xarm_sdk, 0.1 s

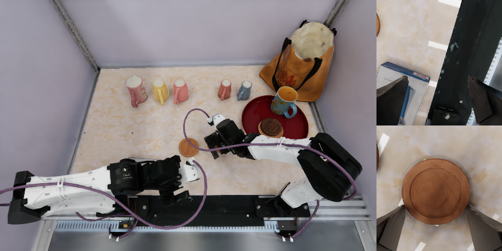R 256 -88 18, 52 32 -79, 53 -85 0, 87. L 60 85 123, 17 -58 -80, -96 -27 -1, 86. Camera -107 17 855, 49 4 -87, 1 -100 -4
right.set_servo_cartesian([256.2, -88.3, 17.8, 179.9, -37.4, 32.2])
right.set_gripper_position(846)
left.set_servo_cartesian([59.5, 85.2, 122.6, -179.6, -36.8, -74.7])
left.set_gripper_position(840)

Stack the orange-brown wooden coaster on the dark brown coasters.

right.set_servo_cartesian([256.1, -89.4, 14.6, 179.9, -37.3, 33.1])
right.set_gripper_position(455)
left.set_servo_cartesian([59.5, 85.3, 122.5, -179.6, -36.7, -74.7])
left.set_gripper_position(849)
